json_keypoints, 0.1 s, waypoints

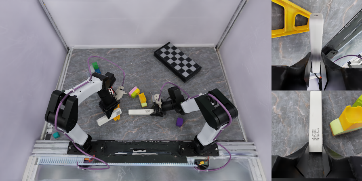R 215 -58 19, -3 90 -44, 100 3 0, 29. L 170 188 82, -30 -24 -92, -71 -60 38, 20. Camera -161 7 953, 49 3 -87, 1 -100 -3
{"right": {"points": [218.3, -165.4, 71.6, 190.6, -58.4, 18.9, 239.5, -57.0, 18.7]}, "left": {"points": [205.4, 216.2, 192.4, 155.6, 175.7, 89.1, 183.8, 199.5, 73.9]}}

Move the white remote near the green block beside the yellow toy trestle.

{"right": {"points": [216.6, -166.5, 69.3, 193.9, -59.4, 16.7, 231.5, -58.4, 16.0]}, "left": {"points": [200.2, 160.5, 179.6, 130.3, 128.2, 86.5, 152.6, 135.0, 71.5]}}
